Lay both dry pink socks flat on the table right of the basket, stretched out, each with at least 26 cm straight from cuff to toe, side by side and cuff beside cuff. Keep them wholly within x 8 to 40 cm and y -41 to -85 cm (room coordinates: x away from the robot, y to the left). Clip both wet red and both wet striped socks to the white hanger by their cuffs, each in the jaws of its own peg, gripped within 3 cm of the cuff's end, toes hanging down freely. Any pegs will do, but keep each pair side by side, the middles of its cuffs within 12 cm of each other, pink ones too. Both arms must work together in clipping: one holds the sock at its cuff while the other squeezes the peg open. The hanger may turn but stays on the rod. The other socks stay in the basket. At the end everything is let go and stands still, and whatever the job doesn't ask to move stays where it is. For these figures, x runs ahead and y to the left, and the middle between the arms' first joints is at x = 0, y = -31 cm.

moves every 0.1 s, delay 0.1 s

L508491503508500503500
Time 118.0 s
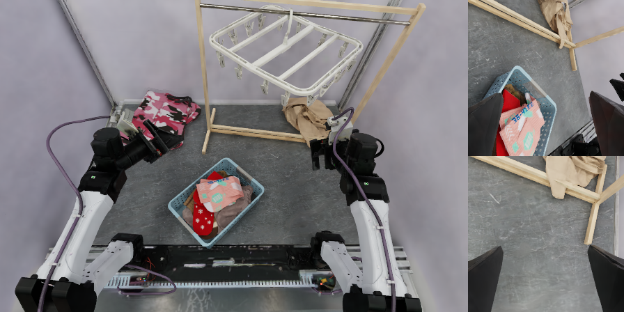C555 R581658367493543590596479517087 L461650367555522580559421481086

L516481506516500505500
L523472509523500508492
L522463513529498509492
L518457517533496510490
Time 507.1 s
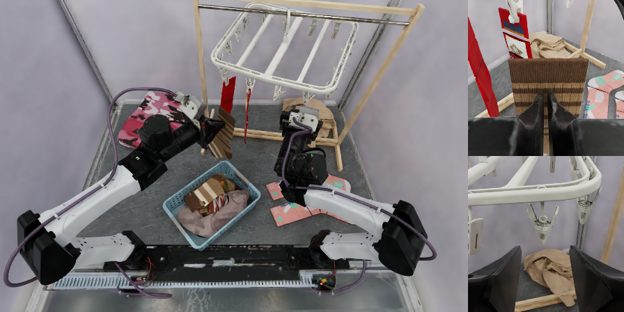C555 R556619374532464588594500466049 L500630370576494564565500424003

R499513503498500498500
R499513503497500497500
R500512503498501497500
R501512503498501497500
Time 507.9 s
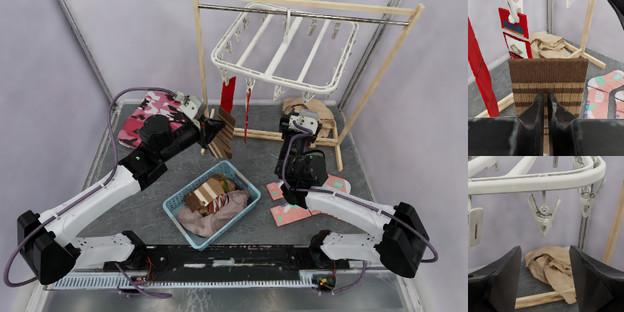C555 R556622375530465589594497467049 L500630370576494564565500424003

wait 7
R502494506501503500500
R504489513501507500500
R505484518502509500500
R507475519503509502500
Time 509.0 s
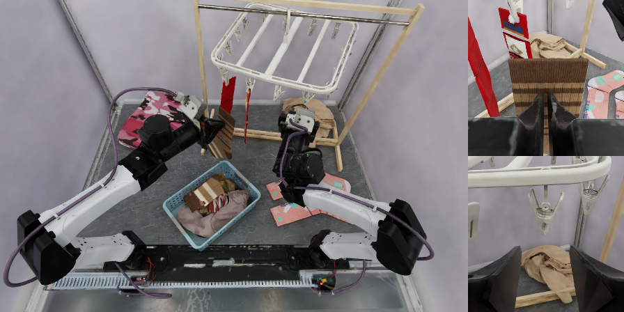C555 R556624379533466588592493462049 L500630370576494564565500424003

R510472516505506504500
R512472514505504504500
R511477515504501503500
R507480517502499503500
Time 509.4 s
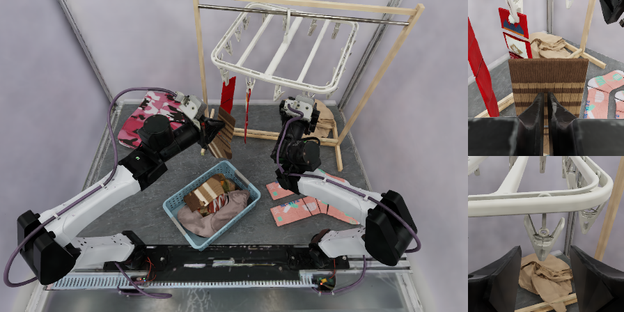C555 R560619384540464584589495455049 L500630370576494564565500424003

R502485513501498502474
R498488509501497502474
R495491504501497502481
R496491502502498502500
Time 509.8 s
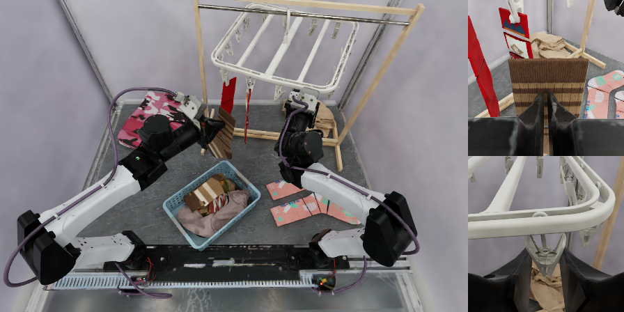C555 R562618387540465585589494455026 L500630370576494564565500424003

R497490501502498502500
R497489501503498503500
R498489500503498503500
R501491502503492502500
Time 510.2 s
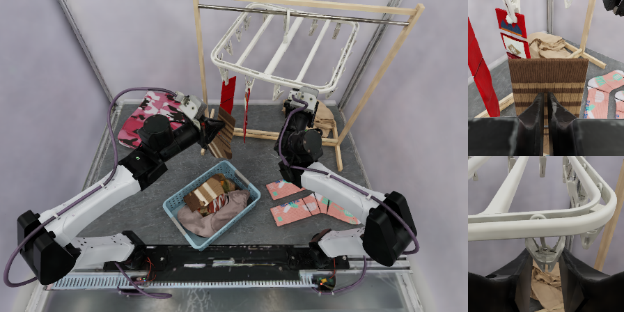C555 R561616387540464584590497456026 L500630370576494564565500424003

R504496504502486500500
R508499504501481499500
R509502502500478500500
R504510504498476500500
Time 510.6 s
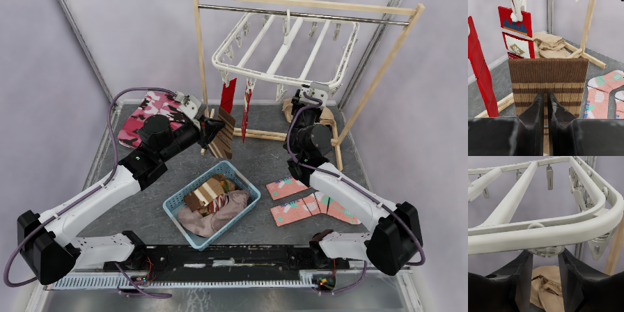C555 R564612388532461587594499465025 L500630370576494564565500424003

R499517508496475499500
R497522510495475498500
R497522510495474498500
R497519508496474499500
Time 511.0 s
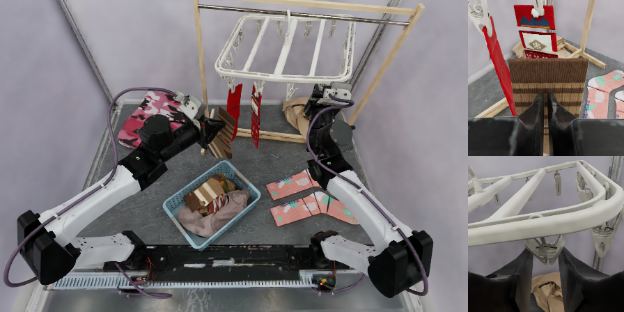C555 R569612390511461591599498487025 L500630370576494564565500424003

R497516507497473500500
R497513505498473501500
R497511504499474501500
R498509503499474502500
